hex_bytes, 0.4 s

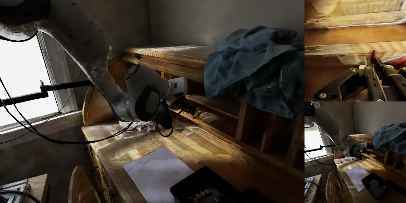R 161 350 667, 69 64 33, -44 0 90, 7. Camera 529, -3 39 92, 100 6 0

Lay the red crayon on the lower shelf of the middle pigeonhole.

7F47FF80B800800800F60
